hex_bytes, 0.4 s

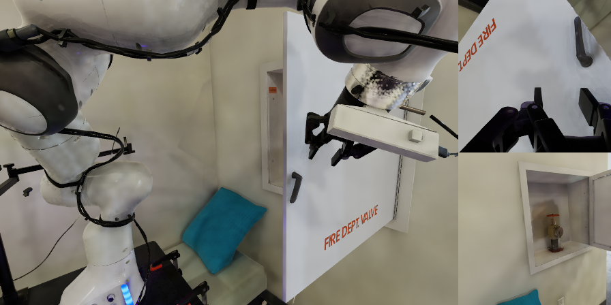R 192 116 470, -15 75 65, -94 -32 15, 44. Camera 526, -1 20 98, 100 5 0

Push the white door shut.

7E77E88097F57F47DF807
